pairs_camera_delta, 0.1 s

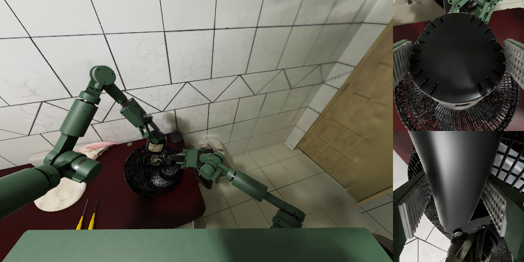R -114 177 854, -62 17 77, -9 95 -29, 46. L -203 27 693, 41 64 64, 15 65 -74, 80. Base. Camera 847, 0 -74 -68

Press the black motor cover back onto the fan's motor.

R: position x=+0 y=+0 z=+0 rotation rx=-0.1 ry=+0.0 rz=+0.0 grip=-45 | L: position x=+34 y=+12 z=+2 rotation rx=-0.1 ry=+1.9 rz=+5.0 grip=-19 | base forward=+0 left=+0 turn_left=+0.0
